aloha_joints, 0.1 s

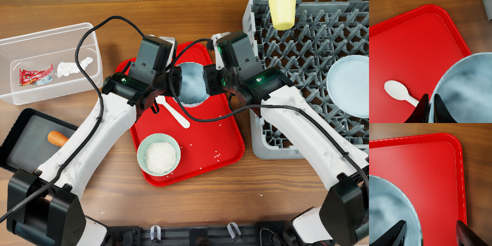R joints 25 96 75 -32 -1 12, 395 -54 176, 53 29 -80, 27 -95 -16, 45. L joints -25 95 74 -33 0 -15, 393 57 175, 52 -27 -81, -23 -96 17, 7. Camera 40 23 891, 30 0 -95, -3 -100 -1
[-0.428, 1.664, 1.298, -0.580, 0.003, -0.259, 0.07, 0.439, 1.673, 1.307, -0.556, -0.009, 0.217, 0.47]

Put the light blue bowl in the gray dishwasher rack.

[-0.428, 1.664, 1.298, -0.580, 0.004, -0.260, 0.00, 0.438, 1.679, 1.308, -0.549, -0.011, 0.220, 0.00]
